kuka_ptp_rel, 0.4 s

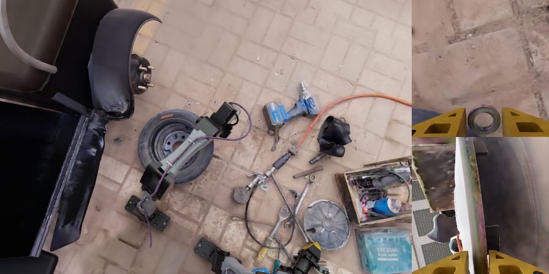R joints -72 115 38 42 -55 62, 246 -497 48, 92 -19 -33, -31 10 -94, 10. L joints -12 119 105 -53 0 -2, 481 73 139, 38 -9 -92, -17 -98 2, 21. Camera 197 -24 1295, 17 12 -98, 50 -86 -1

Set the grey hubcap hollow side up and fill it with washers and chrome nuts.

R: PTP_REL {A1 -0.02, A2 0.71, A3 -0.02, A4 1.06, A5 -0.63, A6 0.57}
R: GRIP(0.0)
L: PTP_REL {A1 -4.48, A2 -9.58, A3 -4.54, A4 2.64, A5 -1.68, A6 -1.47}
L: GRIP(0.0)
